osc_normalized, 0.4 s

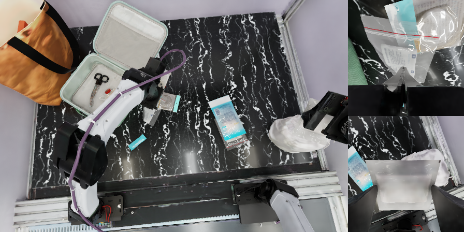R 215 -403 272, 61 -26 -75, -40 -92 0, 85. L 365 81 31, 12 -8 -99, -52 -85 0, 0. Camera 146 3 768, 22 -2 -97, -9 -100 0

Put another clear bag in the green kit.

[0.000, 0.000, 0.000, 0.000, 0.000, 0.000, -0.81, -0.004, -0.002, -0.051, 0.000, 0.000, 0.000, 1.00]
